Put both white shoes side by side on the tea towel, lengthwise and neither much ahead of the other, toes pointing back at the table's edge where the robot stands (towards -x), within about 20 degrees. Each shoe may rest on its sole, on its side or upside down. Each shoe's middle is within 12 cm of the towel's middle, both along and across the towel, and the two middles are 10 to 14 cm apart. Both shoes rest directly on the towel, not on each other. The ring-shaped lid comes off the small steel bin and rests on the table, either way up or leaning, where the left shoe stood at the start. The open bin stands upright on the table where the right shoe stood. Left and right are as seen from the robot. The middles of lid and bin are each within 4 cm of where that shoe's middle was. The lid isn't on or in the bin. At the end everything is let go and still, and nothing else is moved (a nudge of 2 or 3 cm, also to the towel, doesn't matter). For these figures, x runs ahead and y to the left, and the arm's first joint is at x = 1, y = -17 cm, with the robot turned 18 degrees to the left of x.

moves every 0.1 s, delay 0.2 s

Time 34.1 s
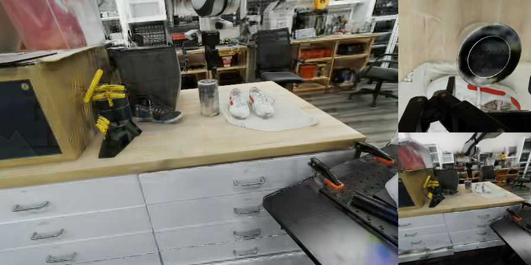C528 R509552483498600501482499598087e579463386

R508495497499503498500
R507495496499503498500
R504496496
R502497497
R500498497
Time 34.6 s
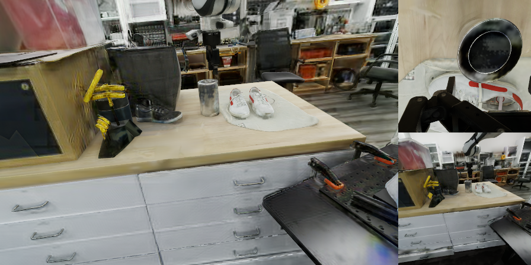C528 R510552483500600500485500599087e579463386

hold
hold
hold
hold
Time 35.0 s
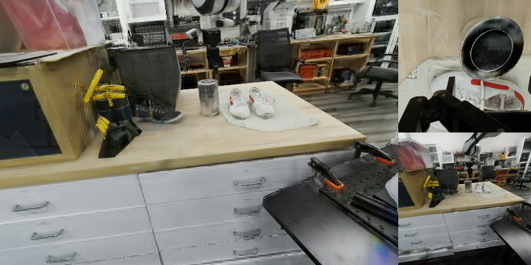C528 R510551482501600500486500599087e579462386

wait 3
R498500501500494500500
R497501502500488500500
R494501503500472500500
R491502505500459501500
R488503507500448501500
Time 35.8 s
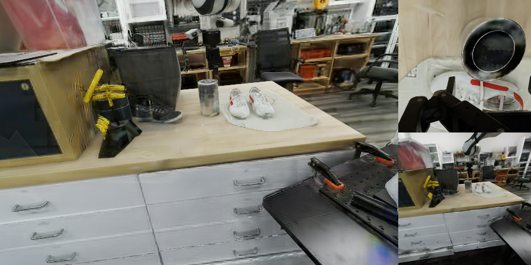C528 R510551482501600500482500598087e579462386

R486504510500442501500
R484505512500439501500
R482508514499437501500
R482509514499437500500
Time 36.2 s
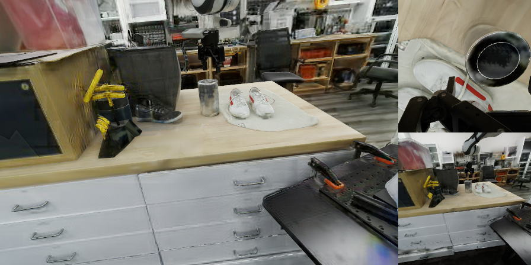C528 R508550481501600500434500575087e580463387

R482510515499437500500
R481511515499437501500
R481511515499437501500
R482511515499437501500
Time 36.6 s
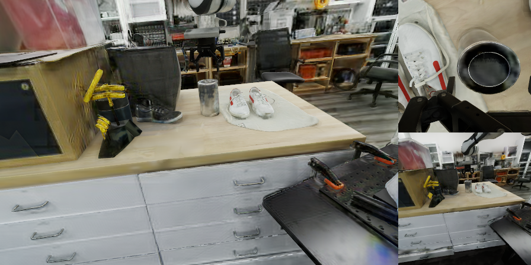C528 R504551482501600500402501521087e580467390

R482511515499437501500
R483511515499439501500
R483512515499441501500
R486512514500453501500
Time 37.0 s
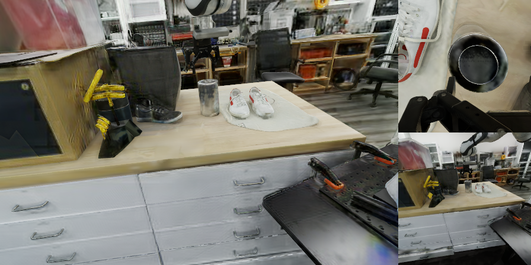C528 R500551483501600500409501458087e578472393

R488511513500464502500
R492510511500478501500
R494508509500488501500
R496507508500493501500
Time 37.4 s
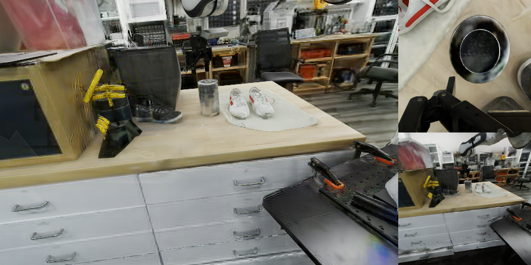C528 R497552485501600500435501424087e576478395

R496507507500496501500
R497508506500497500500
R497508505
R496507506
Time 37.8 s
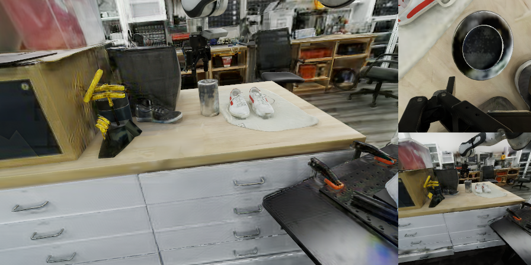C528 R496553486500600500441500419087e576480395

R496503506
R497498504
R498496503
R500495501
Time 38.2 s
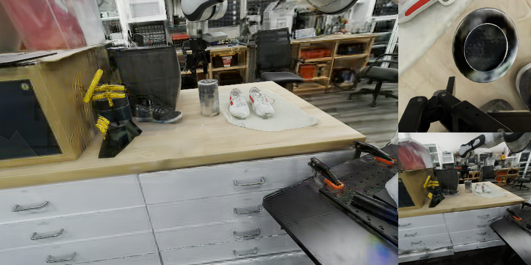C528 R495556487500600499443499418087e574483396

R501497500
R502499500
R503501500
R503501500
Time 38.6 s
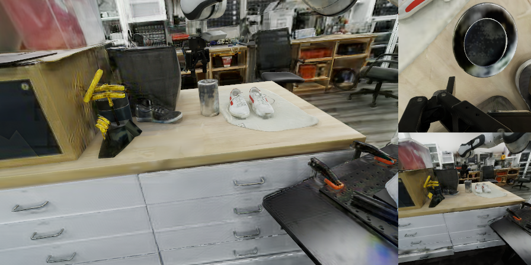C528 R494554487500600500443500418087e574484396

R502501499
hold
hold
hold
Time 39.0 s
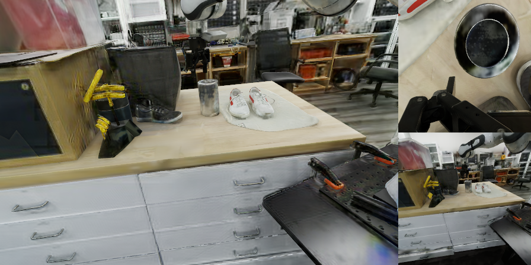C528 R495555488500600500443500418087e574484396

hold
hold
hold
hold
R501498500
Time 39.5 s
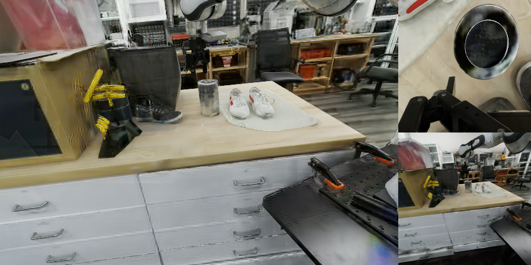C528 R495555487500600500443500418087e574484396

R501497500
R501502501
R501507501
R501514501
R501519502
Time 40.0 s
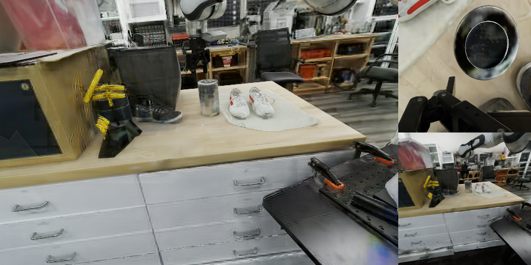C528 R495555487501600500443501418087e574484396

R501519502
R501517503
R500514503
R500512503
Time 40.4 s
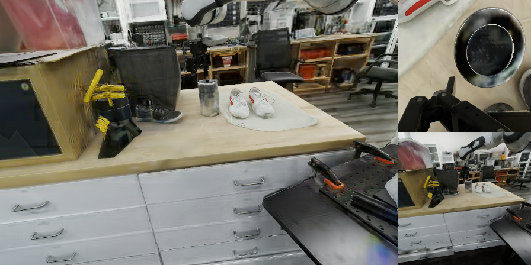C528 R496559487502600500444501417087e574484396

R498508503
R498505503
R497503503
R497502503
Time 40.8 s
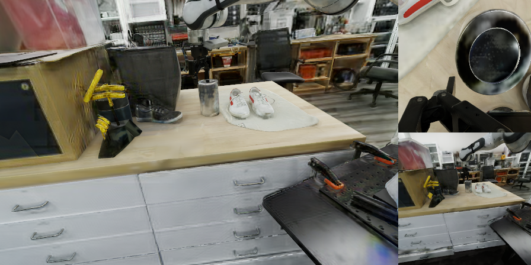C528 R497562487502600500444501417087e575484397

R497502503
R497502503
R497503502
R497503501
R497503500
R497502500
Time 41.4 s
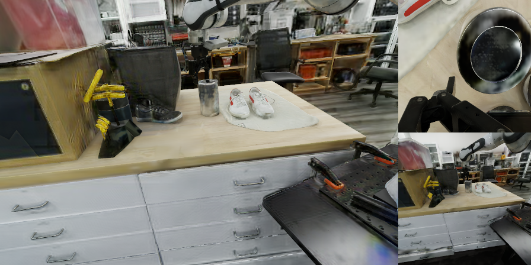C528 R497562488501600500444501417087e575484397

R498502500
R498501500
R498501500
R498500500
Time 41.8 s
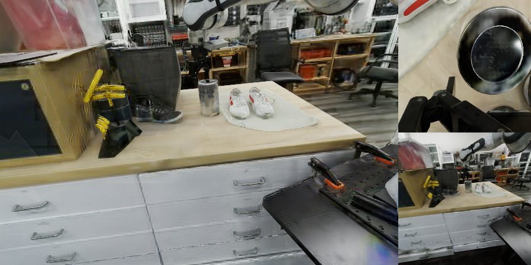C528 R497563488501600501444501417087e575484397

hold
hold
hold
hold
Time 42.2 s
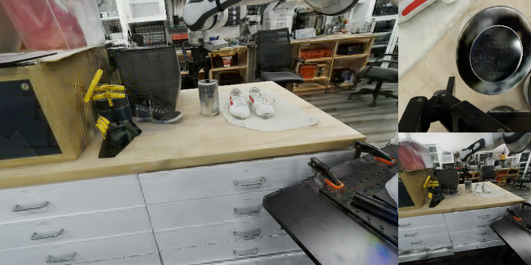C528 R496563488501600500443500418087e575484397

R502500499
R504500496
R509501493
R514501489
R519499486
R522495483
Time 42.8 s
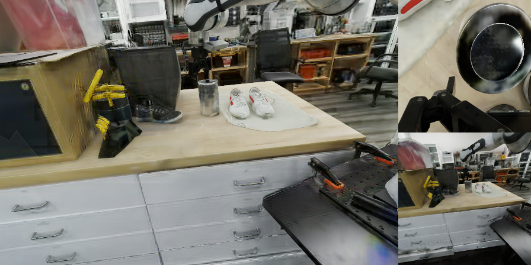C528 R496564488499600500443500418087e576484397

R522493482
R521493482
R518494483
R516495485
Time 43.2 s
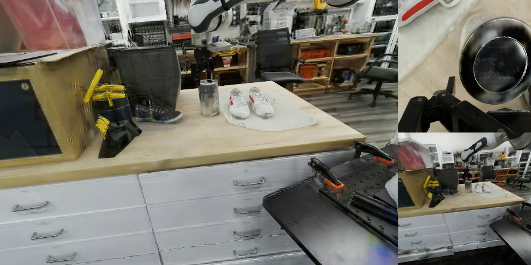C528 R499565487498600500443499418087e579480397

R513496487
R512496489
R510496491
R509496492
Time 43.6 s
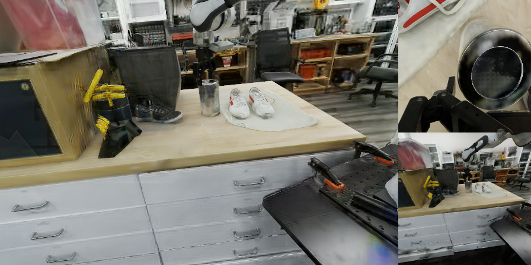C528 R501564485499600500443500418087e581475396

R508497492
R507500492
R505503494
R503505496
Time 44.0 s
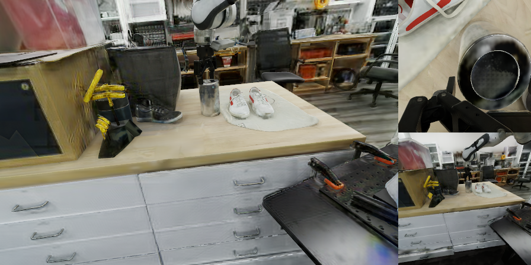C528 R503562484499600501443500418087e582473395

R501504499
R500503501
R499501502
R498500503
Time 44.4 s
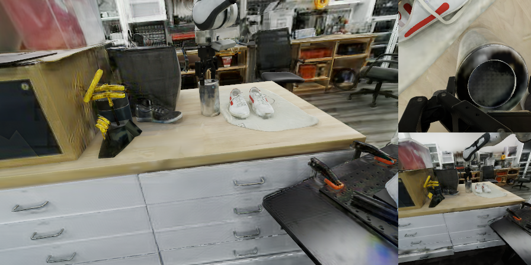C528 R504563482500600500443500418087e583471395

R498499502
R498499502
R498499502
R498499502
R498499502
R498500502
R498500501
hold
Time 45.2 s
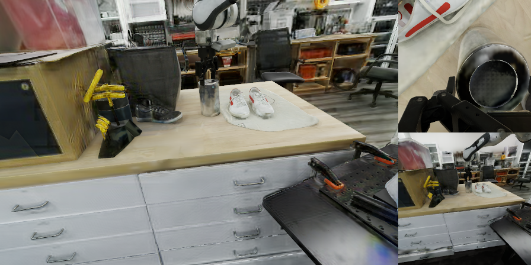C528 R504563483500600500443500418087e583471395

hold
R500502500
R500502500
R500504500
R500505500
R500504500
R500503500
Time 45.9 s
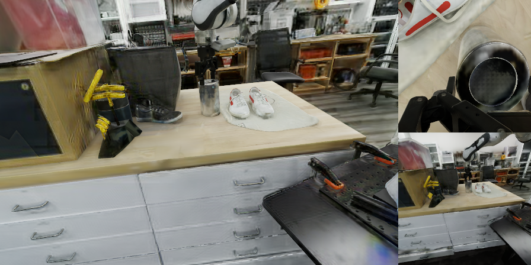C528 R504563483500600501443501418087e583471395

hold
hold
R499500501500499501460
R499500500500499501460
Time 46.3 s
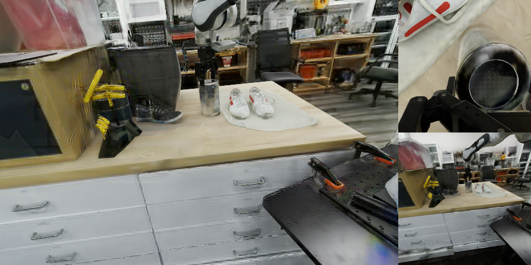C528 R504564483500600500443500418087e582471395

R499501500500499501460
R500501500500499500460
R500501500500499500460
R500501500500499500460
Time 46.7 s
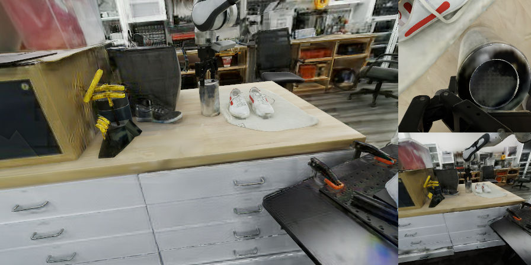C528 R504564483500600500443500418083e582472395

hold
hold
hold
hold
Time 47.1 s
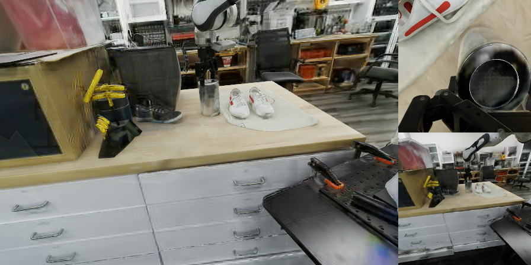C528 R504564483500600500443500418083e582471395

R500493500
R500486500
R500478491500507500490
R500469481499514500490
R502471459499528500490
R505475439499539499490
R509481423500548498490
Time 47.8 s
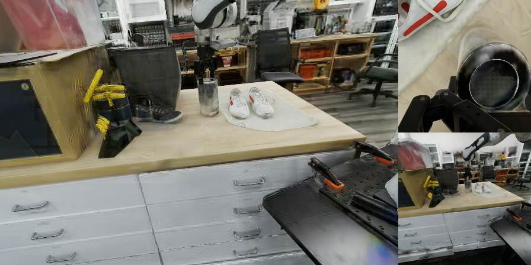C528 R502561482499600500438499422083e583470394

R514486414501553497490
R520488411501556496490
R524489411502558496490
R526489414502558497490
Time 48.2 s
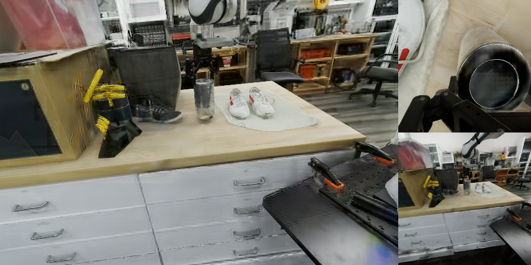C528 R498559463498600498410497456083e584458385

R526489416502558498490
R525488424503553498490
R524488432503548498490
R522490445503540499490
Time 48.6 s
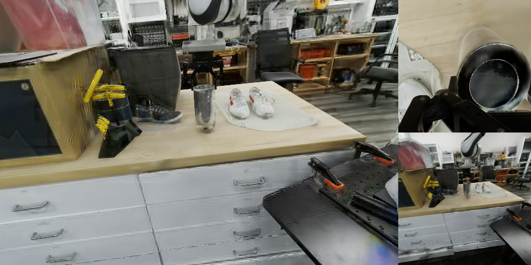C528 R499558439499600497401500511083e586446372

R520491454502534500490
R519497466502526500490
R517501474502521500490
R514505483502515500490
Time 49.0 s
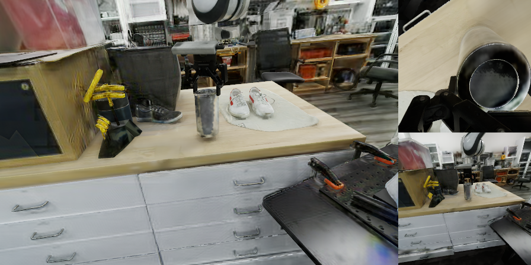C528 R501558423500600498411501547083e589440362

R512507488502510500490
R510506493502507500490
R509504495502505500490
R508502497502504500490
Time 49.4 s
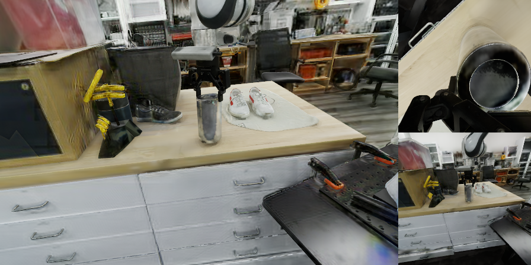C528 R503561418500600498418501557083e589439359

R506501497502504500490
R506501498502503500490
R505502498502503500490
R505502498501503500490
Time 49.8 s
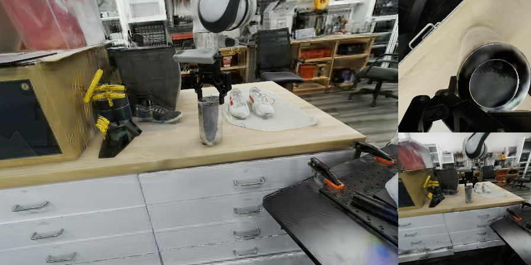C528 R504563418500600499418501558083e589439359

R505502498501503499490
R505502498501503499490
R505503498501503499490
R505503498501503499490
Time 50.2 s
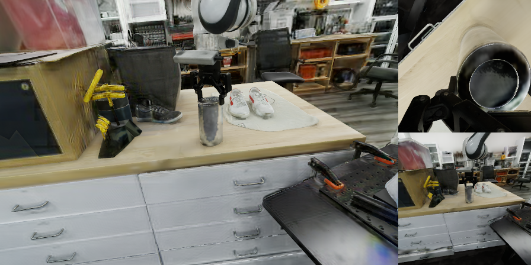C528 R504564418500600499419500558083e589439360

R505503498501503499490
R505503498501503499490
R505503498501503499490
R505503498
R506503498
R506503498
R506503498
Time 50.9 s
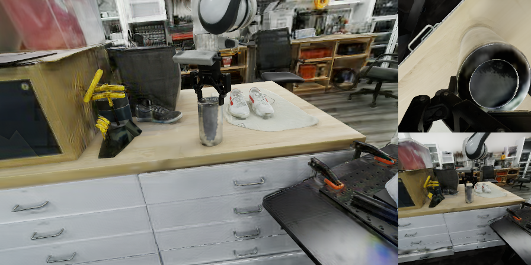C528 R504564418500600499420500560083e589439359

R506503498
R506503498
R506503498
R506503499
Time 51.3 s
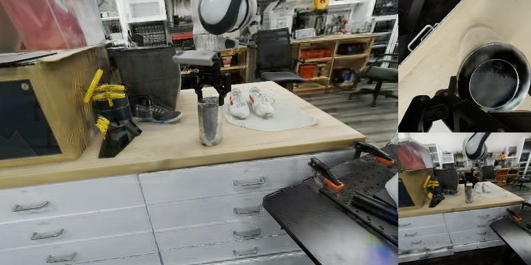C528 R504564418499600500420500560083e589438359

R505503499
R503502499501500501490
R500502500503500502490
R500501500504500504490
R500501500505499506490
R500501500505499507490
R500501501506499508490
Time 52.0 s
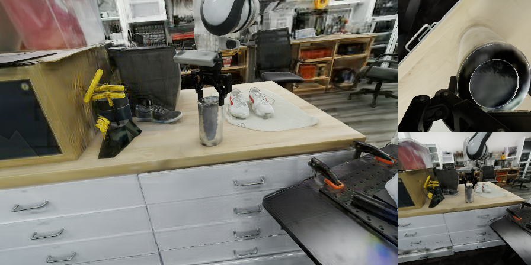C528 R504563418497600502420497561083e590438358

R499501501506500508490
R500501500506500508490
R502502500505500507490
R502502499505499507490
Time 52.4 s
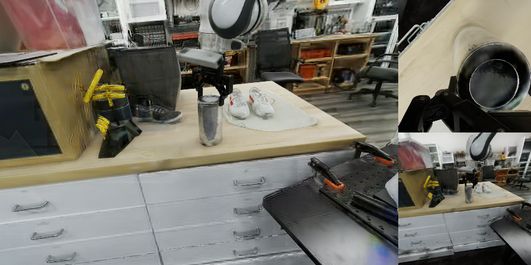C528 R503563418490599508421487560083e592436355

R503503499505499507490
R503503499505499506490
R503500499503499504490
R503498499
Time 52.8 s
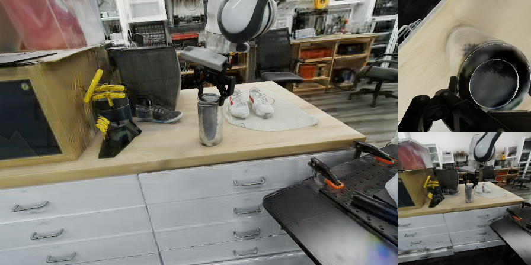C528 R503562418483598513422479559083e594435353

R503496499
R503493499
R502490499
R502487499
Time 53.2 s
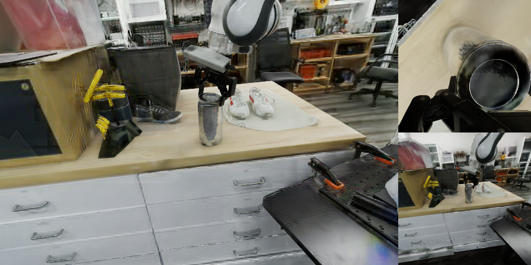C528 R504561418479597516423474558083e595434352

R502487500
R501487500
R501487500
R501488500
R501488500
R501489500
R501489500
R500492500
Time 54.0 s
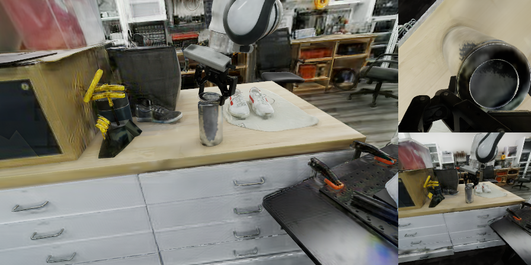C528 R504561418479597516423474558083e596434351

R499495500
hold
hold
R499502501
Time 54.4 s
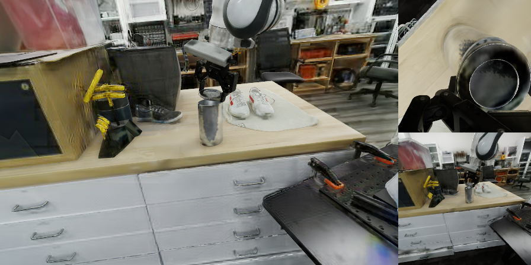C528 R504558418480597516423474558083e597433350

R499502501
R498502501
R498502500
R498502500
R498502501
R498502501
R499502501
R498501501
R498500501
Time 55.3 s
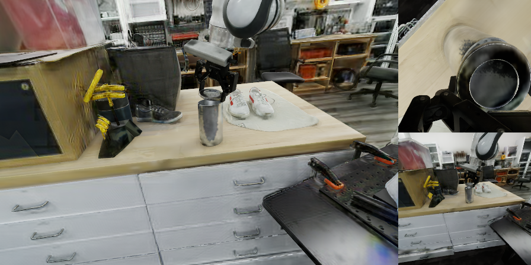C528 R504558418480597515422474558083e597433350

R498500501
hold
hold
hold
